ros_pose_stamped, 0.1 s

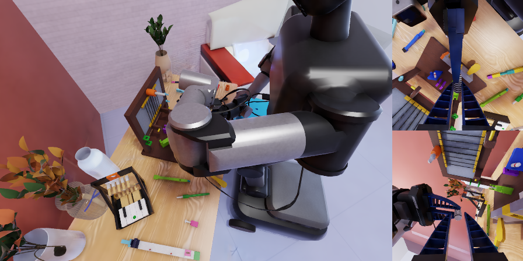R 317 -16 166, 71 66 23, 30 1 -95, 28. L 338 3 178, 11 -16 -98, -63 75 -19, 14. Camera 220 458 796, 13 -55 -83, -97 -22 -1
right_pose: {position: {x: 0.3165, y: -0.0163, z: 0.1657}, orientation: {x: -0.590, y: 0.191, z: -0.382, w: 0.685}}
right_gripper: {position: 0.0278}
left_pose: {position: {x: 0.3383, y: 0.0035, z: 0.1783}, orientation: {x: -0.339, y: 0.936, z: -0.094, w: 0.025}}
left_gripper: {position: 0.0145}

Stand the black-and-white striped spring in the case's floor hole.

right_pose: {position: {x: 0.3177, y: -0.0159, z: 0.1662}, orientation: {x: -0.590, y: 0.192, z: -0.383, w: 0.685}}
right_gripper: {position: 0.0235}
left_pose: {position: {x: 0.3384, y: 0.0034, z: 0.1784}, orientation: {x: -0.340, y: 0.936, z: -0.094, w: 0.025}}
left_gripper: {position: 0.0000}
